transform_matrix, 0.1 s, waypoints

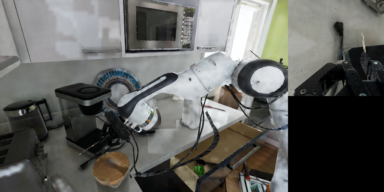R 754 114 96, 57 41 -71, 82 -25 52, 25. Camera 324 535 568, 40 -84 -36, -90 -43 0
matrix: -0.041 0.817 0.575 0.754 0.877 -0.246 0.412 0.114 0.478 0.521 -0.707 0.096; gripper: 0.025

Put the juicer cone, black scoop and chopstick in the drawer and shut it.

matrix: -0.018 0.781 0.625 0.803 0.850 -0.317 0.420 0.140 0.526 0.538 -0.658 0.079; gripper: 0.026
